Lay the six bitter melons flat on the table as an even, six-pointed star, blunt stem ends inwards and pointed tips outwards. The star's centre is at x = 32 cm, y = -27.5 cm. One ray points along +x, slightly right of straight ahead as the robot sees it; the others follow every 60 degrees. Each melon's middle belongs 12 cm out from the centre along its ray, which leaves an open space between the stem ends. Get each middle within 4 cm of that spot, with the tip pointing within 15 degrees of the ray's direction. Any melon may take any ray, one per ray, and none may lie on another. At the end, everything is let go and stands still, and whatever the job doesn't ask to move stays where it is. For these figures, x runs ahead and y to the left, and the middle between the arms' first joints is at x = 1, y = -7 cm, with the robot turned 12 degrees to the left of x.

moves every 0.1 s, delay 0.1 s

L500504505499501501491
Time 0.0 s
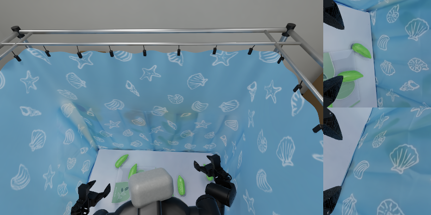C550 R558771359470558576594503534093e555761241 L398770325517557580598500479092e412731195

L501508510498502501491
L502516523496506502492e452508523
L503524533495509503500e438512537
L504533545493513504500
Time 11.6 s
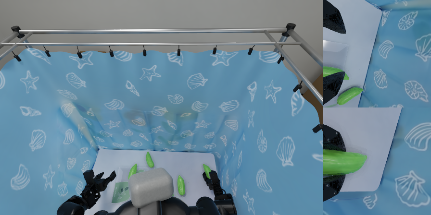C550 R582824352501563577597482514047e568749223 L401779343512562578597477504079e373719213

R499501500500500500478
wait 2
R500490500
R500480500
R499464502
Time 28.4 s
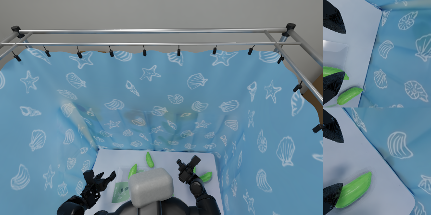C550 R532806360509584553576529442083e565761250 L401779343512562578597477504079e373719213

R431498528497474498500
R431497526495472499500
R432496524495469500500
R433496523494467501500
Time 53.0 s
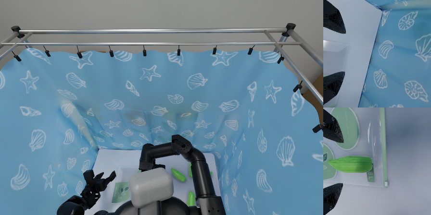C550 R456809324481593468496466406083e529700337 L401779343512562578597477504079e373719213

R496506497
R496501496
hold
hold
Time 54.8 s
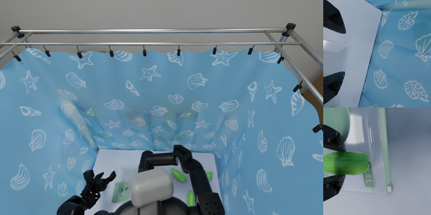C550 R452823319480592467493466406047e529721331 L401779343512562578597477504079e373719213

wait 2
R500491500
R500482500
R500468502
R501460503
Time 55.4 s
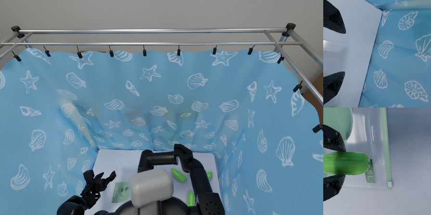C550 R453819318481592467493465407047e530719332 L401779343512562578597477504079e373719213

R511462503501497501490
R522469502501494501490
R541483500501491500490
R551494499501490500490e540476507
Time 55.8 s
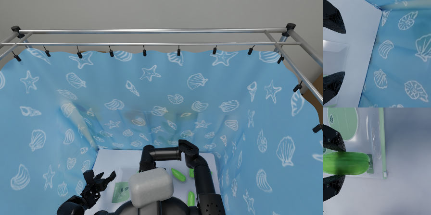C550 R459805318482592466499465406047e538712335 L401779343512562578597477504079e373719213

R564501498501488499490e548474504
R571501498502486498490
R572501497501486499490
R572501495500486499490
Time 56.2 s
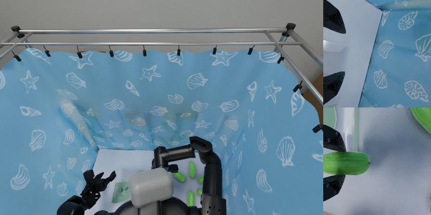C550 R484805317488593464515466407047e556703335 L401779343512562578597477504079e373719213

R570502496500487499490
R567503496500487499490
R555511496499490499490
R544519496499493499490
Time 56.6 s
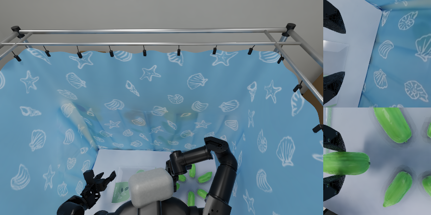C550 R510806316495593463533467412047e574695331 L401779343512562578597477504079e373719213

R526527497499496499490
R515531497
R506531498
R504529498
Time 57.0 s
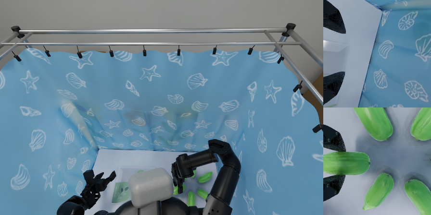C550 R519816316497593462537466414047e578697329 L401779343512562578597477504079e373719213

R501520499
R502513498
R501507499
R501503499
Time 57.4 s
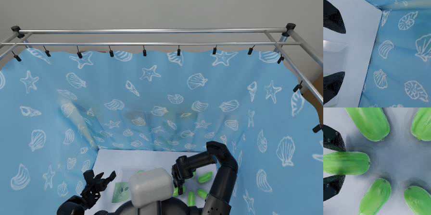C550 R519823315497592462537465414047e576702329 L401779343512562578597477504079e373719213

hold
hold
hold
R501500500500499500525
R501500500500499500525
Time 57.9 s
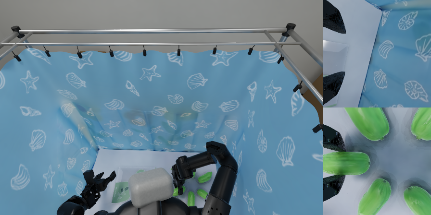C550 R519824315498592462537465414048e576702329 L401779343512562578597477504079e373719213

R500490504500500500522
R499481507500500500509
R498468514
R496459518
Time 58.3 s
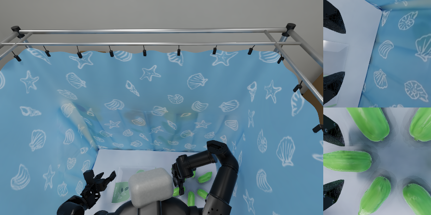C550 R519819316498592461537464414071e577698329 L401779343512562578597477504079e373719213

R490455520502500501509
R484455517501500501509
R479463512501499501507
R476471510
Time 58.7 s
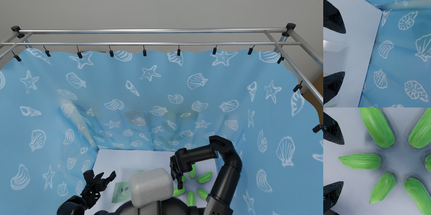C550 R515802322497592461537465414078e577689329 L401779343512562578597477504079e373719213

R482480504
R487487503
R495494501
R498497501
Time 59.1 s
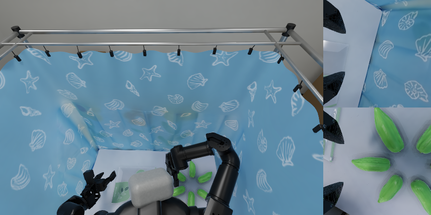C550 R509795324497592462538466414079e573686331 L401779343512562578597477504079e373719213

hold
hold
hold
hold
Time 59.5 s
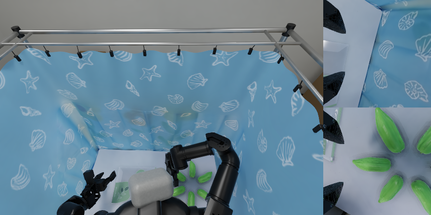C550 R509795324497592462538466414079e573685331 L401779343512562578597477504079e373719213

hold
hold
hold
hold
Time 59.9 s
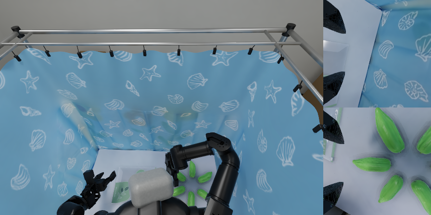C550 R509795324497592462538466414079e573685331 L401779343512562578597477504079e373719213

hold
hold
hold
hold
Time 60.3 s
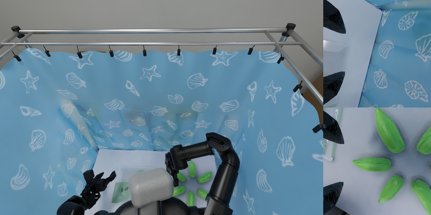C550 R509795324497592462538466414079e573685331 L401779343512562578597477504079e373719213

done
